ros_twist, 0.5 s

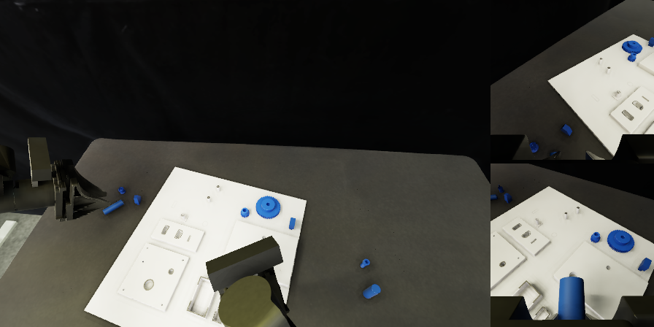R 301 -6 87, 71 35 -61, 46 -89 2, 29. L 452 345 84, 54 -68 -50, -77 -63 2, 29. Camera 198 -25 569, 62 9 -78, 10 -99 -3

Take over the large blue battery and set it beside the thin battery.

right_twist: {linear: {x: 0.036, y: 0.000, z: 0.002}, angular: {x: 0.04, y: -0.03, z: 0.47}}
right_gripper: {position: 0.000}
left_twist: {linear: {x: -0.035, y: -0.122, z: 0.013}, angular: {x: 0.06, y: 0.04, z: -0.42}}
left_gripper: {position: 0.052}
